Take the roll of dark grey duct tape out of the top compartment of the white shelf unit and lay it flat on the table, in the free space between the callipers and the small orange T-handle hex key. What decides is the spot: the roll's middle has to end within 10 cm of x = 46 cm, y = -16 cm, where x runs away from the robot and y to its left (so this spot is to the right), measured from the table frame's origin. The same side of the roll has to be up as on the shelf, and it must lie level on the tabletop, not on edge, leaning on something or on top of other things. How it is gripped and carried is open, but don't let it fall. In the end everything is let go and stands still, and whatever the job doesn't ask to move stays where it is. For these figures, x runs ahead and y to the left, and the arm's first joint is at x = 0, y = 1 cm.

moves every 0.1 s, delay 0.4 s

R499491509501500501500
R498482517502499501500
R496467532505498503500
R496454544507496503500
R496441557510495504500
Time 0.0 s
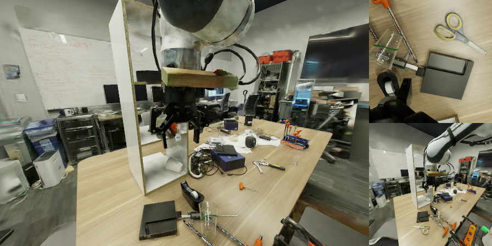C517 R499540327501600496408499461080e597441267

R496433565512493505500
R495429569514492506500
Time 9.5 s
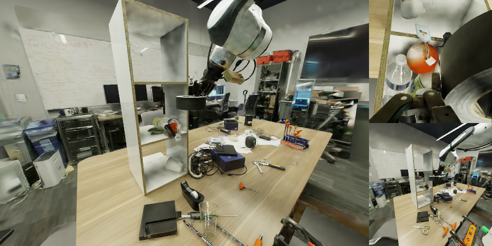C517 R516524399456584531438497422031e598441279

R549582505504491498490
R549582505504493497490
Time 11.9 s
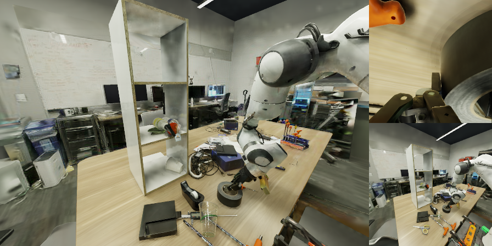C517 R563642405450583526453499412031e576486341

R510502491
R510502491
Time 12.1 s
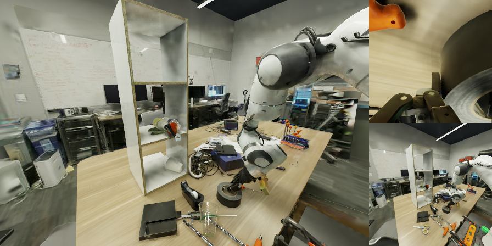C517 R563643406449582526453499412031e576487341

R510502491
R509502490
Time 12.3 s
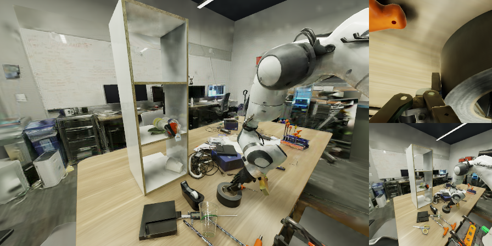C517 R563643406449582526453499412031e576487341

R507502490
R506502491
R505502491
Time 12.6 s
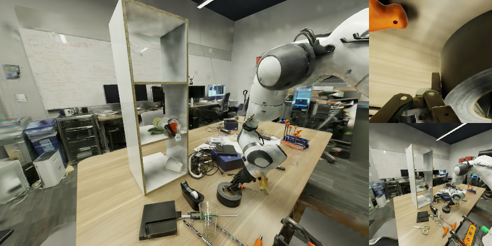C517 R563643406449582526453499412031e576487341

R504502491
R503502492
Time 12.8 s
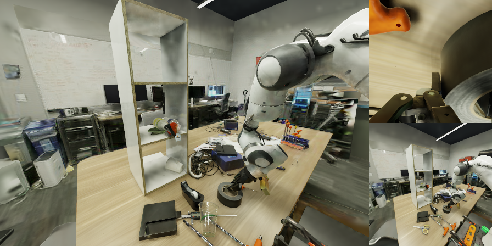C517 R564643406450582526453500412031e575487341

R502502493
R502502494
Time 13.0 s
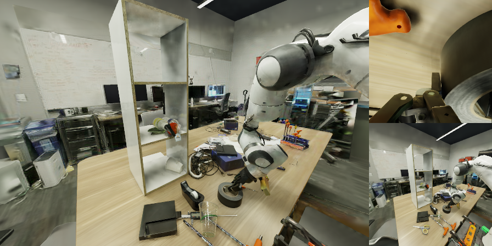C517 R564643406450582526453500412031e575487341

R501502495
R500502496
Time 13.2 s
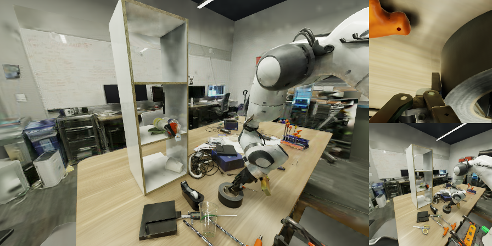C517 R565643405450582526454500411031e575487341

R500501497
R500501498
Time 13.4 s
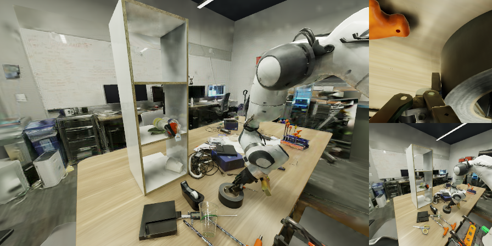C517 R565643405450583526454500411031e575487341

hold
hold
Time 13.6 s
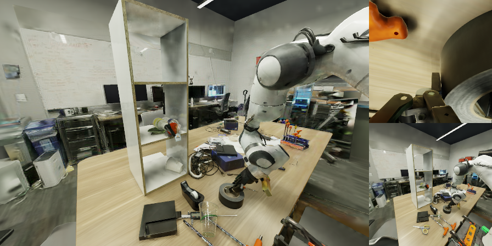C517 R565643404450583526454500411031e575487341

hold
R499501500500500499518
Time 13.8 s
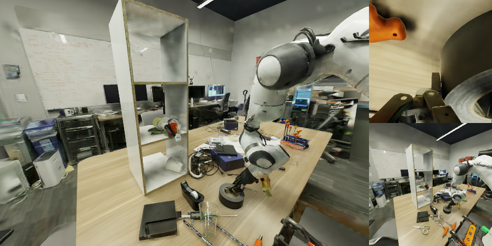C517 R565644404450583526453500411031e575487341

R499501500500499499518
R499501500500500499518
R499500503500500499512
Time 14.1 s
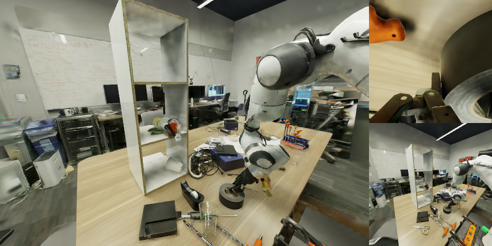C517 R565644404450583526453500412031e575487341

R499498507
R499497508
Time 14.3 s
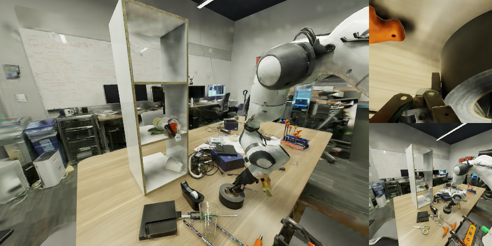C517 R565644404450583526453499411034e575487341

R499497508
R499498507
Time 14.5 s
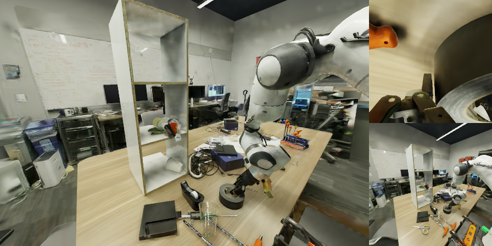C517 R565644402450583525454499411047e575487341

R499498505
R499499502
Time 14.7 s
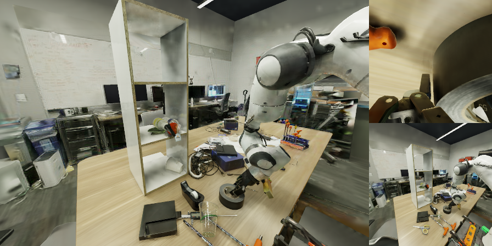C517 R565644402451583525454499411049e575487341

hold
hold
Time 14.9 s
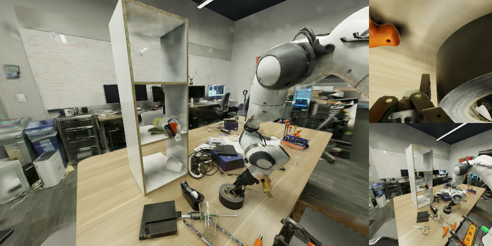C517 R565644403451583525454500411049e575487341

R503493498500500501507
R505485497500500501507
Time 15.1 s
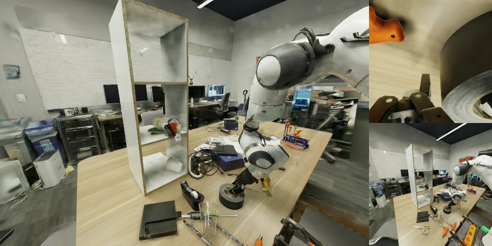C517 R565644404451583526454500411049e575487341

R511470494500500501514
R516456490500500501509
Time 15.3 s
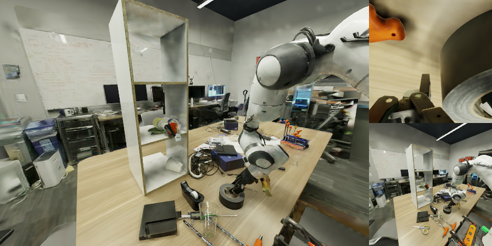C517 R565644404451583526454500411049e575487341

R519444486499500501516
R520437483499501501510
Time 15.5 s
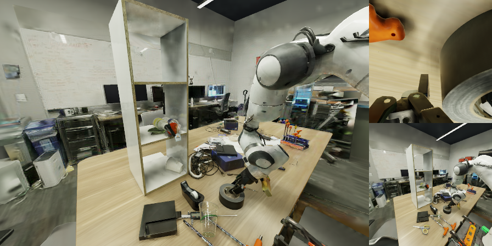C517 R565644404451583526454500411054e575486341

R517441482499501502513
R513449481
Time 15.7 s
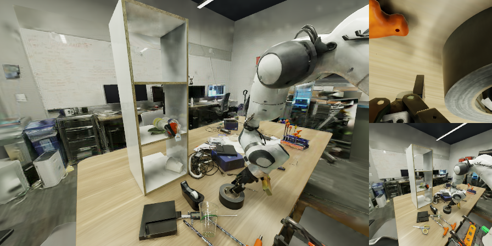C517 R567640404451583526454501411065e576483340

R508466482
R504480484
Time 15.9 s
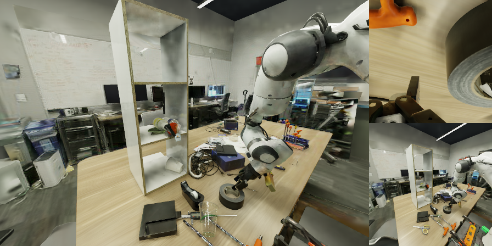C517 R569635404452583526454502411071e577480338

R502490486
R502496488
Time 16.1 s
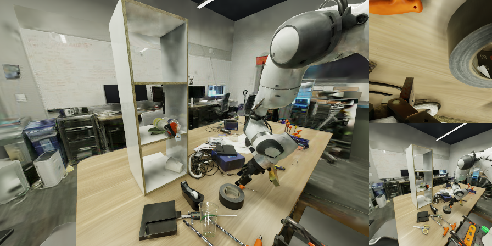C517 R572625404452583527454502411080e580472333

R502497492
R501497497
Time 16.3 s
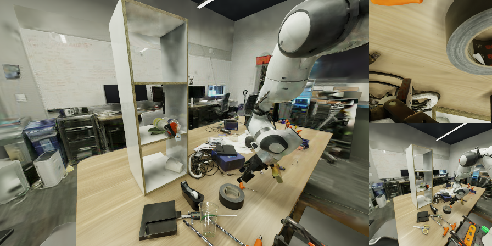C517 R573622403451583528453502412080e581469331

R500496500
R498497501
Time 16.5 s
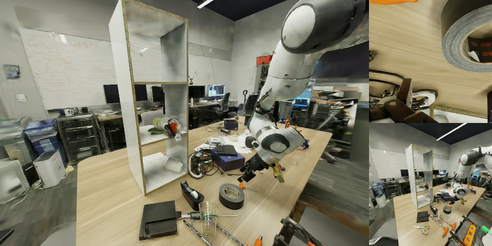C517 R573621401451583527454501411080e582468330

R498498501
R498499501
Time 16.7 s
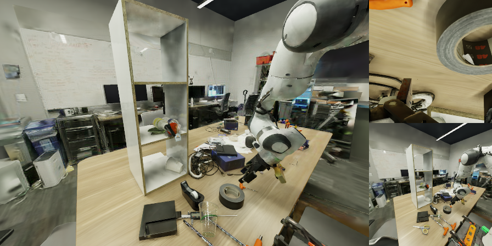C517 R573621399451583526453500411080e582467330

hold
hold
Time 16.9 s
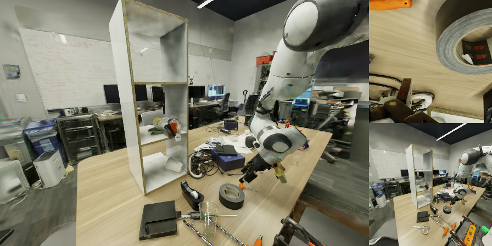C517 R574621399451583526453500412080e582467329

hold
hold
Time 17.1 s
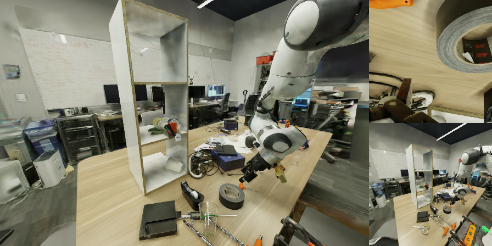C517 R574620400451583526453500412080e582467329

hold
hold
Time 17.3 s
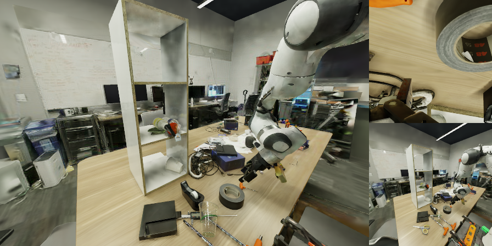C517 R573620400450583526453500412080e582467329

hold
hold
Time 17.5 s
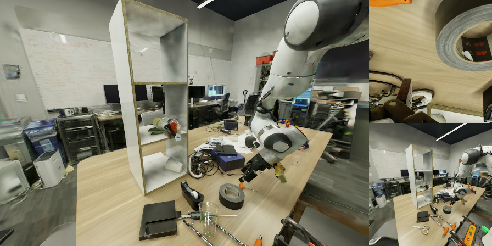C517 R573620400450583526453500411080e582467329

hold
hold
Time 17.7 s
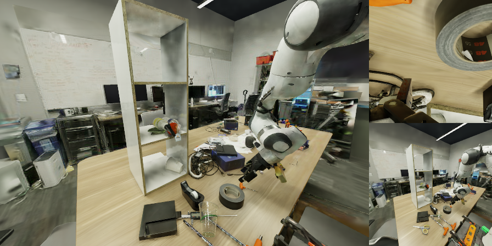C517 R573620400450583526453500411080e582467329

hold
hold
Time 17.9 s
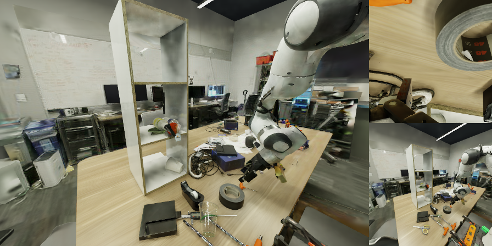C517 R573620400450583526453500411080e582467329

hold
hold
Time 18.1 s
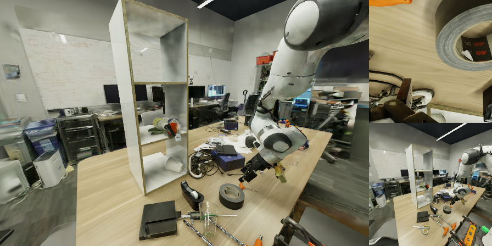C517 R573620400450583526453500411080e582467329

done
